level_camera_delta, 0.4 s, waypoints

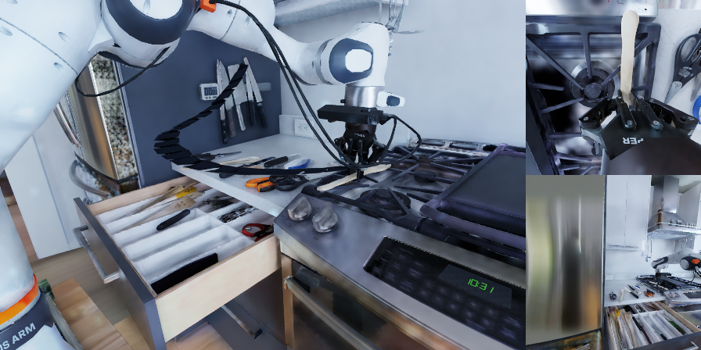R 226 262 705, -6 100 -3, -65 -2 76, 23. Camera 318, -2 34 94, 100 6 0

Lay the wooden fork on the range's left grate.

R506497504499501498519
